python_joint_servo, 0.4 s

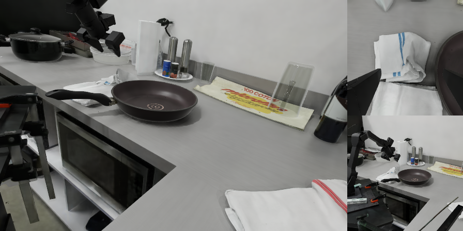R joints 34 116 86 -21 -2 -2, 437 302 164, 51 38 -77, 59 -81 0, 85. Camera 316 -527 309, 42 80 -43, 90 -41 14
arm.servo_j([0.595, 2.025, 1.504, -0.358, -0.028, -0.027])
arm.gripper.move(0.085)

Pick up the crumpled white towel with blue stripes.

arm.servo_j([0.597, 2.097, 1.534, -0.320, -0.029, -0.034])
